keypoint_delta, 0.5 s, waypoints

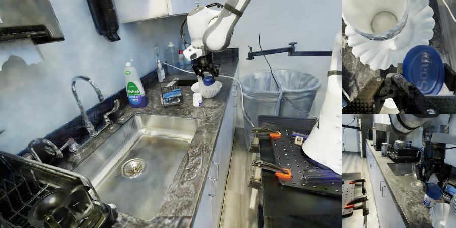R 158 304 872, 17 93 31, 84 2 -54, 57. Camera 431, -7 48 88, 99 14 0

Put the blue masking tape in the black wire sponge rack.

R334516600494503470437500546
